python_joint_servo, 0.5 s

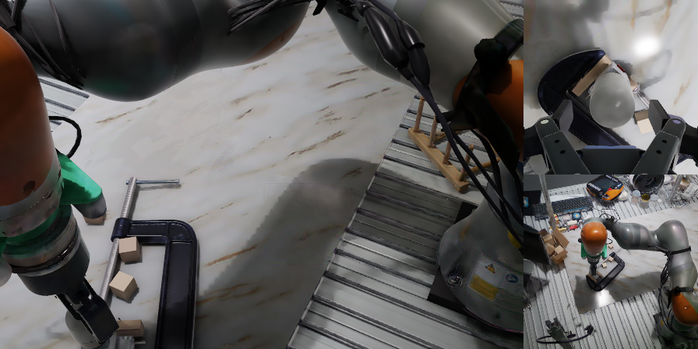R joints -3 84 97 -82 -85 98 8, 467 365 105, 0 0 -100, 95 -30 0, 80. Camera 82 549 750, 34 -57 -75, -89 -46 -5
arm.servo_j([-0.057, 1.462, 1.696, -1.435, -1.482, 1.713, 0.143])
arm.gripper.move(0.080)

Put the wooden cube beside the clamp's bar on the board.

arm.servo_j([-0.179, 1.462, 1.710, -1.576, -1.464, 1.713, 0.167])
